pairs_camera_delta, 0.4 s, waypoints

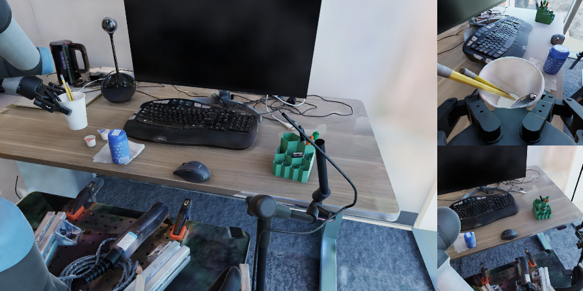R -484 -129 1035, 81 43 40, 14 52 -84, 79. Camera 561, 0 -85 -53

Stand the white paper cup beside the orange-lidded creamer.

position x=-69 y=+33 z=+7 rotation rx=+0.0 ry=+0.6 rz=-1.9 grip=-1
